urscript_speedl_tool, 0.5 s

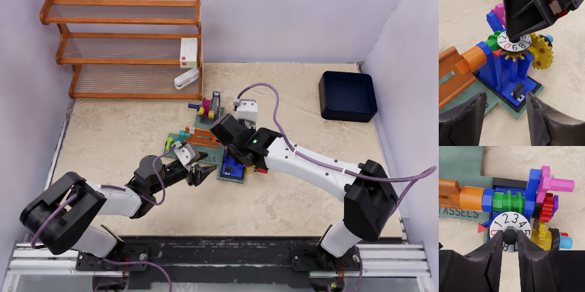R 67 817 453, 2 71 71, 100 2 -5, 16. L -22 840 412, 85 9 52, 53 1 -85, 46. Camera 966, 1 88 48, 100 -1 0

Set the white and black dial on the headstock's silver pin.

speedl(in_tool([-0.001, 0.001, -0.004, 0.00, -0.02, 0.00]), a=5) # right
rq_move(144) # right
speedl(in_tool([0.000, 0.000, 0.000, 0.00, 0.00, 0.00]), a=5) # left
rq_move(126) # left
